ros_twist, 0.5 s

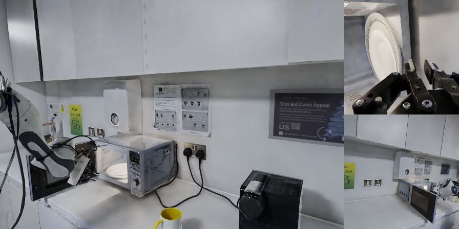R 530 177 105, 81 -6 -58, -58 7 -81, 21. Camera -91 -802 579, 80 59 -13, 60 -80 -2

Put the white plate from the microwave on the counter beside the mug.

twist: {linear: {x: 0.011, y: 0.026, z: -0.007}, angular: {x: -0.04, y: -0.04, z: 0.11}}
gripper: {position: 0.020}
